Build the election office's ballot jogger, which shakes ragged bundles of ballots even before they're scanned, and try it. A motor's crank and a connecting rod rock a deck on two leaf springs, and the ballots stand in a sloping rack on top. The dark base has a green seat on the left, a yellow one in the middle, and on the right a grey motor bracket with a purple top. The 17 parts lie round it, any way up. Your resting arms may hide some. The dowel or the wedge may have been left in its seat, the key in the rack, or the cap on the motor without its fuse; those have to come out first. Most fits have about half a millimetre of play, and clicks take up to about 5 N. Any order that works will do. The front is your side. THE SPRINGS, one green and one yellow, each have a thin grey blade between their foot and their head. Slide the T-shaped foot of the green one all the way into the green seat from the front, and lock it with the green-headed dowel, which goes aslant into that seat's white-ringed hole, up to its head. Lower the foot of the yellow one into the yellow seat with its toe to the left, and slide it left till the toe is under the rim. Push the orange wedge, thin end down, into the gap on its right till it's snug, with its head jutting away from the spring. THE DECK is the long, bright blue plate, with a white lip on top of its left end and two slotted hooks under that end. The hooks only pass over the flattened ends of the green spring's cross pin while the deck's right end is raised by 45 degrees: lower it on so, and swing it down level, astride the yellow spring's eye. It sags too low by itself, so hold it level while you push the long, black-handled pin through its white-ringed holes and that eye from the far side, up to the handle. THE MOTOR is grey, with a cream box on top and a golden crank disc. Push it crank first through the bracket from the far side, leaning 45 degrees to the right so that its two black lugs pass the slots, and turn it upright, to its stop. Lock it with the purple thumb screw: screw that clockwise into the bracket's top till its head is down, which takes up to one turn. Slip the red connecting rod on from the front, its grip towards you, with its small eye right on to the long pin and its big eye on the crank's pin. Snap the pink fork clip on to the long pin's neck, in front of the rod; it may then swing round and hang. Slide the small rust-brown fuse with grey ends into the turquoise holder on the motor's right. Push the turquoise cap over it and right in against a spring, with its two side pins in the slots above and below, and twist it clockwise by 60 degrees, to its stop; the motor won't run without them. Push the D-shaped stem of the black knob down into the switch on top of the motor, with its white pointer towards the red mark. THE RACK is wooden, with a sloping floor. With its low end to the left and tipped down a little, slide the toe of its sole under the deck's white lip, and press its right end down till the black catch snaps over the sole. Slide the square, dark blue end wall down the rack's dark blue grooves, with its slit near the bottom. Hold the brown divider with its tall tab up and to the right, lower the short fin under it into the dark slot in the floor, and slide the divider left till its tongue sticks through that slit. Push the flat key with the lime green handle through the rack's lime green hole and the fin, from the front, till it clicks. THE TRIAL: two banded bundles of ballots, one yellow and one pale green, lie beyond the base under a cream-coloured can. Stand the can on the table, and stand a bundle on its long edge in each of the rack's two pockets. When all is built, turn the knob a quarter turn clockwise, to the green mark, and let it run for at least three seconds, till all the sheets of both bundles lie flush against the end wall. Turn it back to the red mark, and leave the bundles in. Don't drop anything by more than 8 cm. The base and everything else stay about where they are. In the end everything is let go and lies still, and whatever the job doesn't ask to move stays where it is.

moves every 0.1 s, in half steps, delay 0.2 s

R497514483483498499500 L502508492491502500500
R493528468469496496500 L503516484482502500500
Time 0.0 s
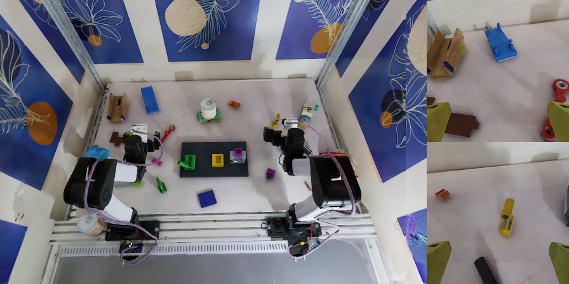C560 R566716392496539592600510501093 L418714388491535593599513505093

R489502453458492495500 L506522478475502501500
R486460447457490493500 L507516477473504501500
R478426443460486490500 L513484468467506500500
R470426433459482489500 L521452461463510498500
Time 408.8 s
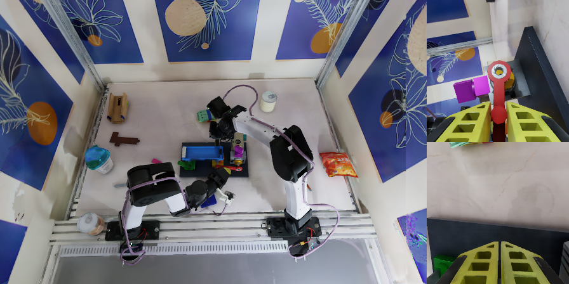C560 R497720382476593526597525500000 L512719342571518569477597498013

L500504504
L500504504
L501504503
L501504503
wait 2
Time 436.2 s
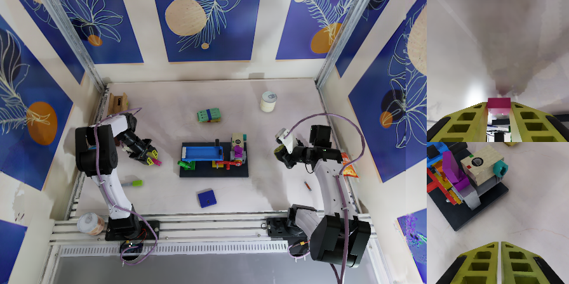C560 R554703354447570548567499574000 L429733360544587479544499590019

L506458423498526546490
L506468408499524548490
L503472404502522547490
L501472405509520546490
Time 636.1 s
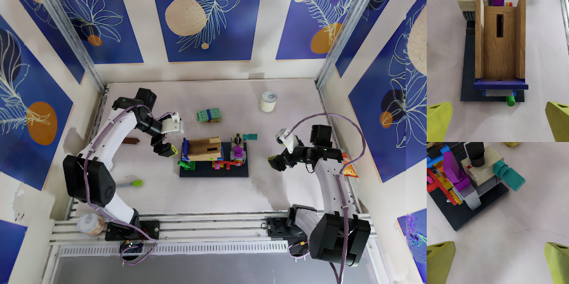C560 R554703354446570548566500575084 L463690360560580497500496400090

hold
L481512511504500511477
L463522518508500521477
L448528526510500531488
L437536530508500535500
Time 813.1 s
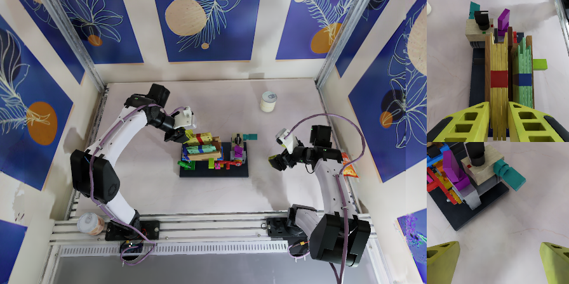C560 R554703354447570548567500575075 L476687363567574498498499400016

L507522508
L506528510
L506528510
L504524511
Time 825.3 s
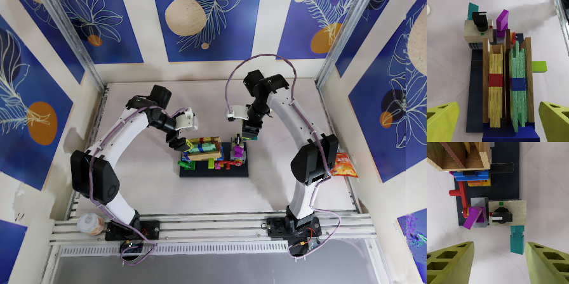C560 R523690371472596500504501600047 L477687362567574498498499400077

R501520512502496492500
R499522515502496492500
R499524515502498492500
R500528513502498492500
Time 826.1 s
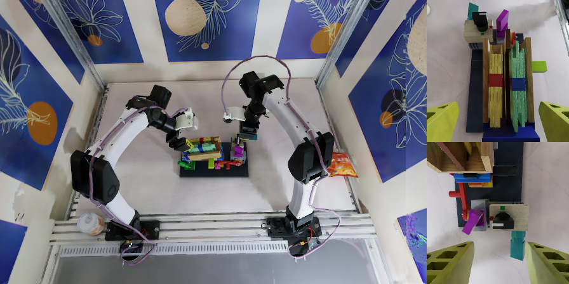C560 R522692370474596498501503600047 L477687362567574498498499400077

R505516513503498493500
R505516513503500493500
R505516513503500493500
R505516513502500492500
R506516512501500494500
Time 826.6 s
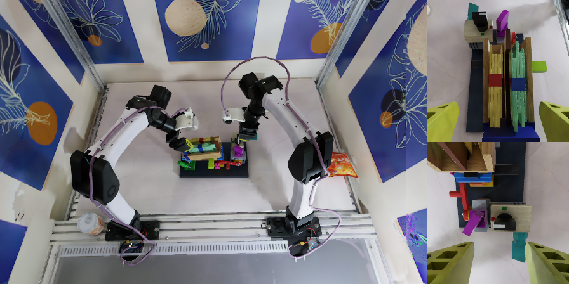C560 R522693370474597497501503600047 L477687362567574498498499400077

R505512509
R502506505
hold
hold
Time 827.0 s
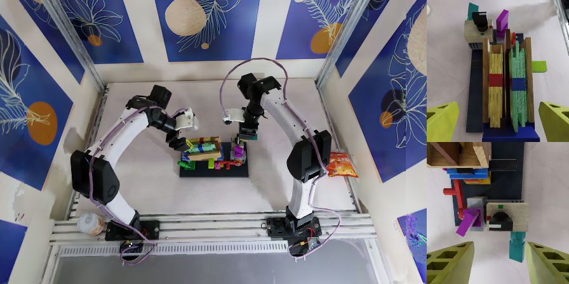C560 R522695371477597498501503600047 L477687362567574498498499400077

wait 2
R496504503502500501500
R495506506504500502500
R492516507
R489522508505500504500
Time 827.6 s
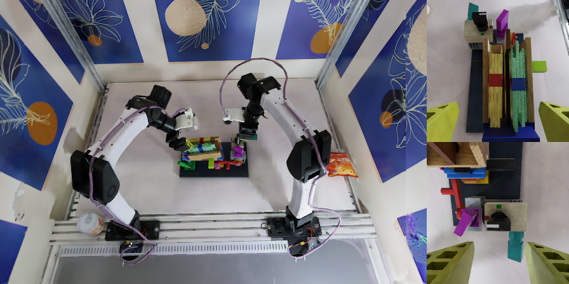C560 R522696372477597498501502600047 L477687362567574498498499400077

R488528506
R488526503
R487512505505500504500
R488504503505500504500
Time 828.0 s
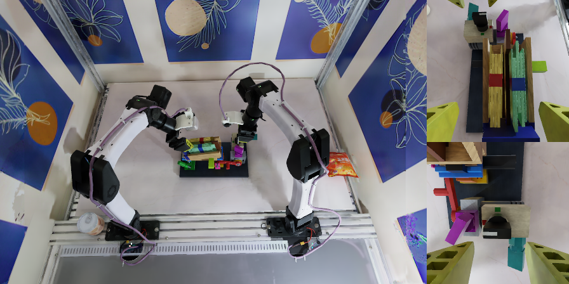C560 R522701372477597498501503600047 L477687362567574498498499400077

R490502502
R492508498
R493506497
R493504497501502503500
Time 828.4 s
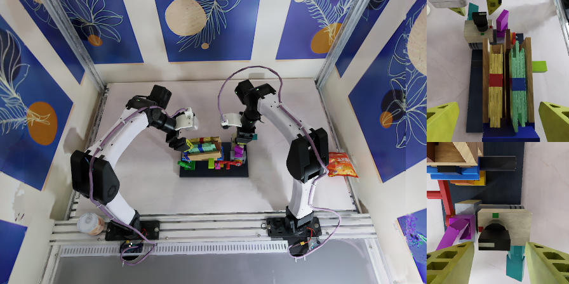C560 R521704373477597498500502600047 L477687362567574498498499400077

R493500497
R495496496
R495494496
R497490496
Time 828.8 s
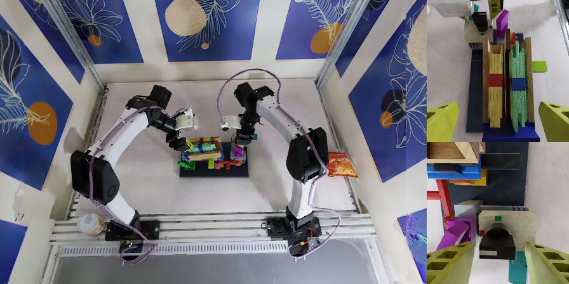C560 R521706372477597498500502600047 L477687362567574498498499400077

R496488498
R497488496
R497486496
R497486496
R496486498
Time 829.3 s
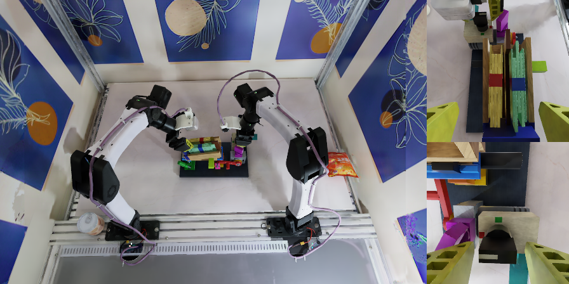C560 R521707372477597497500503600047 L477687362567574498498499400077

R496486498
R496486498
R498490499
R498494499
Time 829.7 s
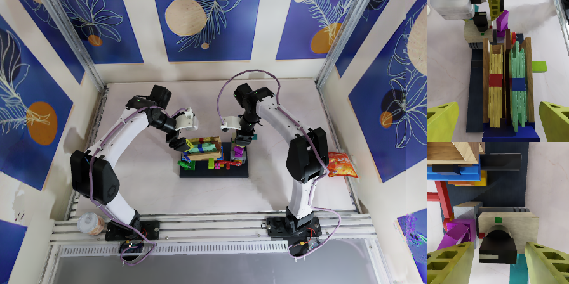C560 R520707372477597498500502600047 L477687362567574498498499400077

hold
hold
hold
R498500499498500499460
R500500500498500499460
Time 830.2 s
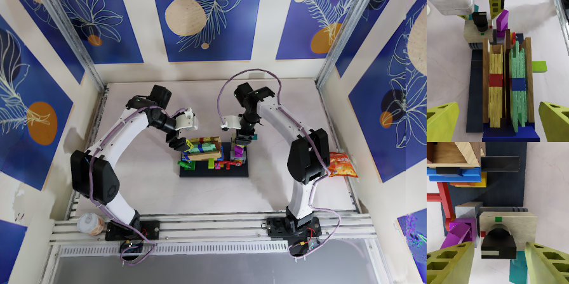C560 R520706372476597499501501600047 L477687362567574498498499400077

R500500500498500499471
R500500500498500499471
R500500500498500499471
hold
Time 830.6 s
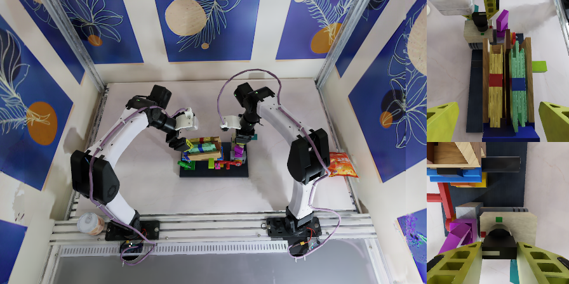C560 R520706371476597499501501600029 L477687362567574498498499400077

hold
hold
hold
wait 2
R500504500
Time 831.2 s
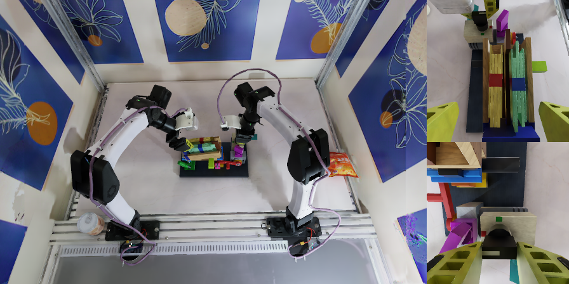C560 R520705371476597499501501600029 L477687362567574498498499400077

R500506500
R500506500
R500506500
R500506500
R500506500
R500504500
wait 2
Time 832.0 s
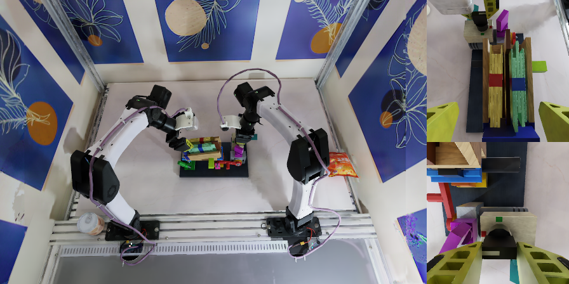C560 R520705371476597499501502600029 L477687362567574498498499400077

hold
R500500504502510501490
R498500508502522501490
R498500508502528501490
R500500509503532499490
R501500507504532500490
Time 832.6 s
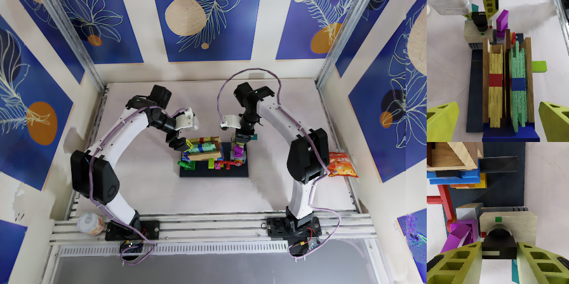C560 R520705372476597499506503600029 L477687362567574498498499400077

R500500509504534500490
R501500507507542499490
R501500507507550499490
R501500507510556498490
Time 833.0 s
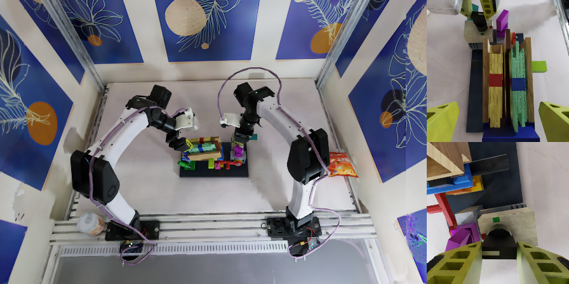C560 R520705372477597500521505598029 L477687362567574498498499400077

R504500506508560497490
R504500506508562497490
R504500506507562499490
R505500504507562499490
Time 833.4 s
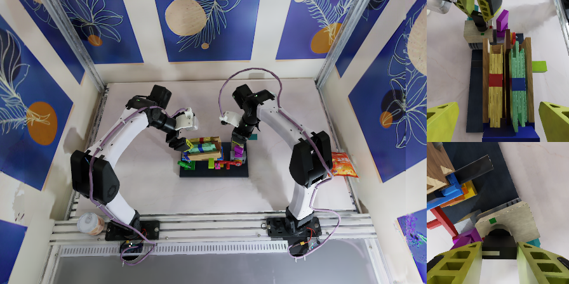C560 R520705372479598506544504590029 L477687362567574498498499400077

R505500504507564499490
R505500503507564499490
R507500503507564499490
R507500503507564499490
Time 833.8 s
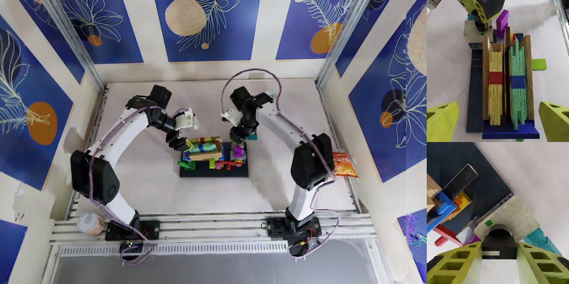C560 R520706371484598512568503574029 L477687362567574498498499400077

R508500502507562499490
R508500502508562497490
R509500500508562497490
R509500500508562497490
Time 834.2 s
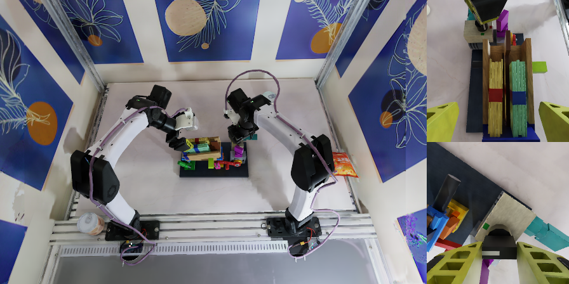C560 R520706371489598516586501551029 L477687362567574498498499400077

R509500500507562499490
R507500499507558499490
R507500499505556498490
R504500500505546498490
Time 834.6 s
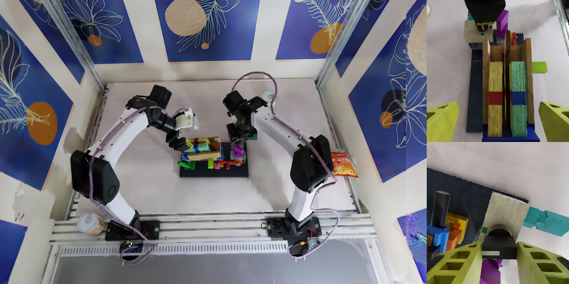C560 R520706371495598520597500526029 L477687362567574498498499400077

R504500500505538498490
R502500501505530498490
R501500503504526497490
R499500502504518497490
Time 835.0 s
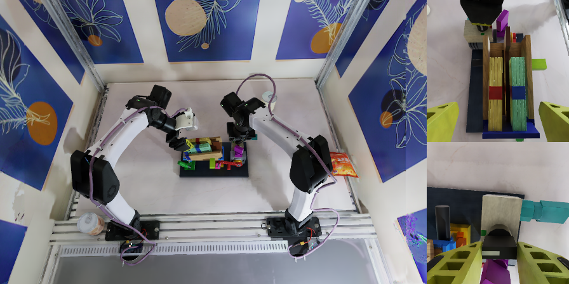C560 R520705371499598522600500505029 L477687362567574498498499400077

R498500504502512496490
R496498503504506497490
R497498501
R497498501
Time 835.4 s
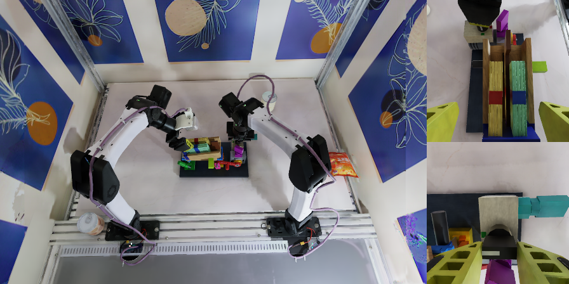C560 R520706371501598522600500496029 L477687362567574498498499400077

R499500502
hold
hold
hold
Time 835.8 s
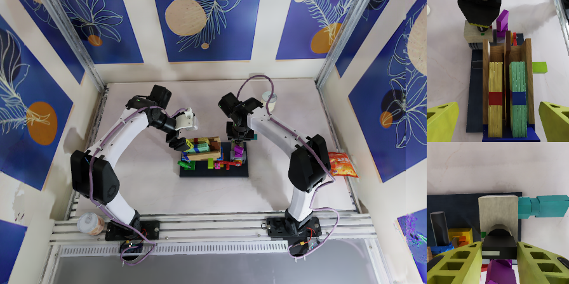C560 R520706371502597522600499495029 L477687362567574498498499400077

hold
hold
hold
hold
